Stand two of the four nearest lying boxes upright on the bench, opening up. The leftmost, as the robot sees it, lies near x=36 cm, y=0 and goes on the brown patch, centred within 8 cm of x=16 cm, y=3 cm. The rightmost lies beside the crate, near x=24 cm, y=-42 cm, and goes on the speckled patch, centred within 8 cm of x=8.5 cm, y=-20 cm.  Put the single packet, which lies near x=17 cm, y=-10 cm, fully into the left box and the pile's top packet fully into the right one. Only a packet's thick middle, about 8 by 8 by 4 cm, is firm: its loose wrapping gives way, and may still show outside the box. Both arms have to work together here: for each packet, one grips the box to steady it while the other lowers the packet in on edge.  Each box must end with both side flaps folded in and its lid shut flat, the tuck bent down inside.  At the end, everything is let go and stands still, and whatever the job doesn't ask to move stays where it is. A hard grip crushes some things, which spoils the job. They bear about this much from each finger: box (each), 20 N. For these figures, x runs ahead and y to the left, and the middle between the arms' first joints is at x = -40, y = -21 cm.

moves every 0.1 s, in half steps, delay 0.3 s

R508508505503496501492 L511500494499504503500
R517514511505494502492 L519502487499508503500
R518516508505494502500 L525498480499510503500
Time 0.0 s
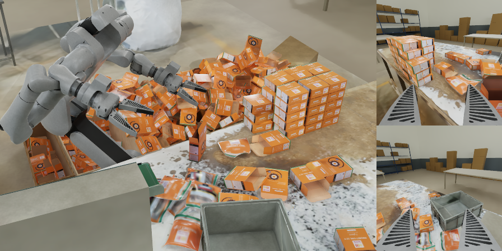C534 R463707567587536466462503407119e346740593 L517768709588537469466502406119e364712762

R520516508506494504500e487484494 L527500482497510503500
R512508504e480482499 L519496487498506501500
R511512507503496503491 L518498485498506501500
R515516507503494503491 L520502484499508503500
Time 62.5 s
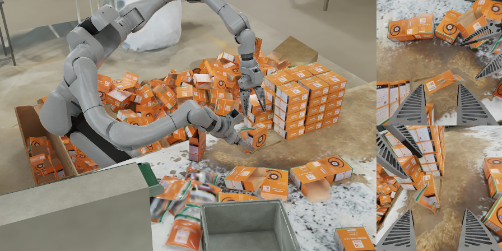C534 R561784648552570549556516418119e440736583 L574767675517595474405508469080e501640736

R495490481501506508500 L484500487495516493500
R496488476502508510500e510478486 L486500486495518493500
R493492475502508512500e513472483 L483500483495520493500
R501490468499508509500 L484500487495516493500
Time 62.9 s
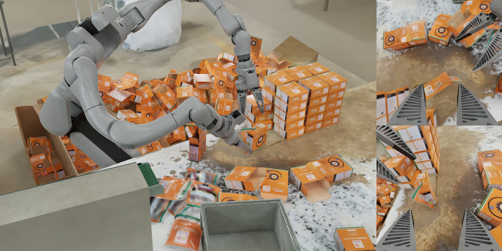C534 R560782642549573546549521415119e443734583 L571768673518593469403513482080e500640741

R498490471499508509500 L484502485495516493500e497508527
R495488474501508508500 L486502484495520491500
R492490473502510510500e508474482 L479504482493520494500
R492494479501508508500e506470476 L479506489497516497500
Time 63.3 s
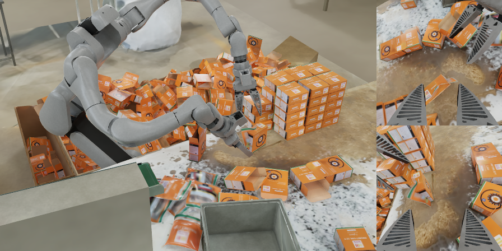C534 R559782638547576545543524413119e444731582 L569769671519592465402518493080e499640745

R504486464498508507500 L484502487496516495500
R501486468499510509500 L484502485495518491500
R496490472499510509500 L479502482495520491500
R493492481500506506500e504474482 L484500485495516493500
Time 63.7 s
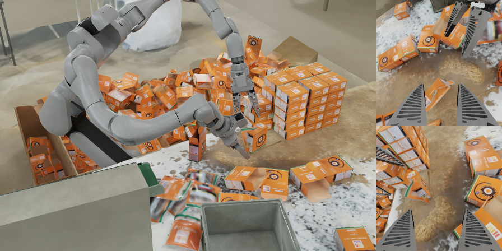C534 R557781633544579542535528411119e446727579 L566770668520590460403524506080e499642750

R492494479498506507500e501468474 L486500486495516493500
R505484460498510505500 L486500484495518491500
R501484463498510507500 L482500481495520491500
R496492476498508507500 L484500485495516493500
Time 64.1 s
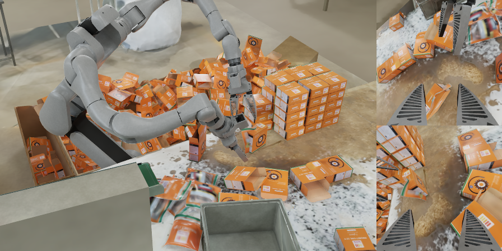C534 R555781628541582540528530409119e447724578 L563771666519588456406530518080e498644752

R494492479498506505500e499474479 L486500484495516493500e500514517
R492494477498508505500e496470472 L485500482495518491500
R504482458495512504500 L477506483493520494500
R502486471497508503500 L481506488496516495500
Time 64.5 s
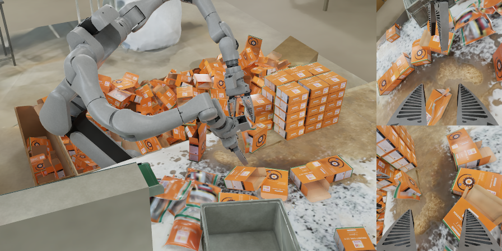C534 R556779622540585536521529407119e448721577 L560772663519585452411535527080e498645754

R496494476498506505500 L483506487496514495500
R489496476498506505500e496472478 L481504483495518491500
R490496472496506506500e492466473 L478504480493520492500
R503482467496508501500 L482504485494516496500
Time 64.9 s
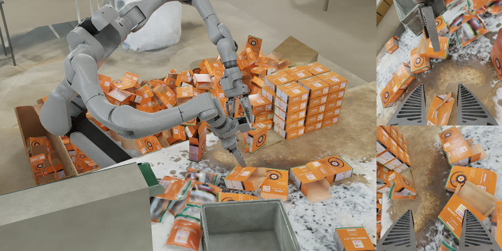C534 R554779617538587531514528405119e448716573 L558772660518582446418543538080e498648757

R502484471496508501500 L484504487496514495500
R494496472495506504500 L484504485495516491500
R492496473495506504500 L480504482495520491500
R492496477497506503500e493476481 L482506485496516495500
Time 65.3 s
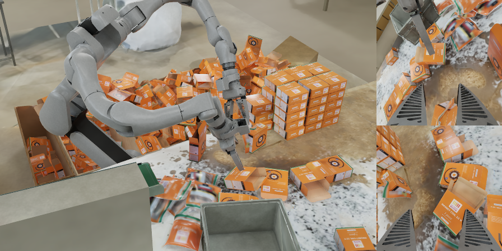C534 R552779612536589528508526404119e447712570 L555772656516579441426549546080e498650758

R490498478497506503500e492472479 L486504486493514494500e505518507
R500484470496506501500 L485502482493518492500e505520507
R495490470494506502500 L482504481493518492500
R492496477495504504500 L486502484495514493500
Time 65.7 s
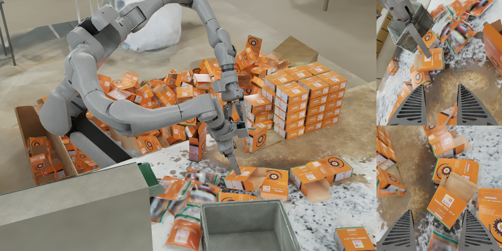C534 R550781608534591524504524403119e446711568 L552772653513577437434554552080e499651758

R491498480495504504500 L484502485495516493500
R492498477495504504500 L484500480493518492500
R489500474495504504500e493478486 L481500477493520492500
R490498478e493474486 L485502482493516494500
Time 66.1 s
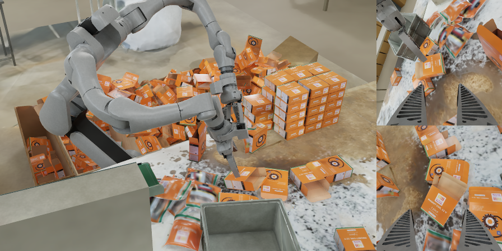C534 R549780602533593518499520402119e446708566 L549773649510573432445561557080e500655758

R501486478496504499500 L485502482493516494500
R494494477494504502500 L482502479493518494500
R489500476494502502500 L481500477493518492500
R491500482494502502500 L483502483493514494500
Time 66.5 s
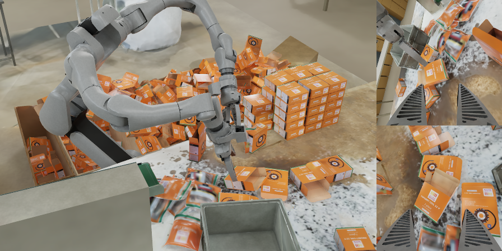C534 R546781597530594514496516401119e445705564 L547772645506569428457567560080e502657756

R489500481495502504500e498476490 L484502480494516496500
R489500481495502504500e498472490 L484500478493518494500
R497488475496502501500 L481502477493520492500e512522485
R496492482496502501500 L482502481493516494500e509520490
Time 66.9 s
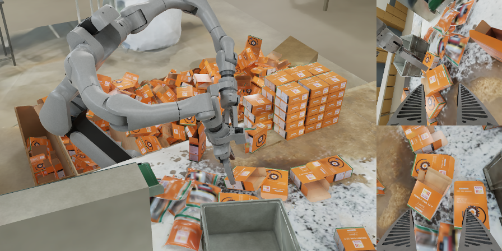C534 R544783592528596509493512401119e444704564 L544772641502565424468572561080e504659754

R491500480495502504500 L483506483494514496500
R488502479495502504500 L482502479492516495500
R487504477496502506500e500476494 L480500475492518495500
R487502481e500474494 L482502481494516496500
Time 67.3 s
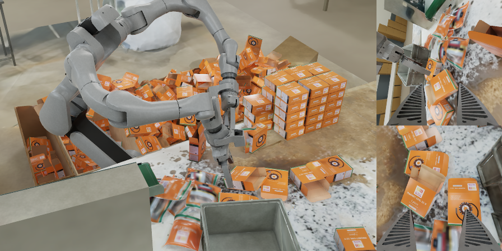C534 R542782588527596506492509401119e444701562 L542771637497561421478577560080e506662751

R501486480498502501500 L484502478492516496500
R494496479497502503500 L483500476492518495500
R488502479496500506500 L481504477492518495500
R488502483 L482502479492516496500
